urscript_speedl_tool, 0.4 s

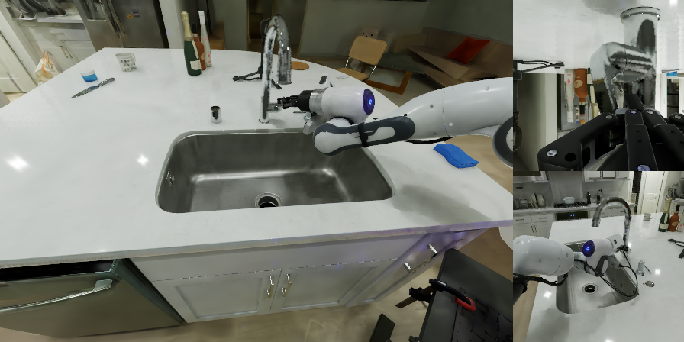R 108 359 792, -63 33 70, -74 -1 -67, 0. Camera 1277, 2 69 73, 100 -3 0

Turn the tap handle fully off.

speedl(in_tool([0.003, -0.017, -0.004, 0.00, 0.00, 0.00]), a=5)
rq_move(254)
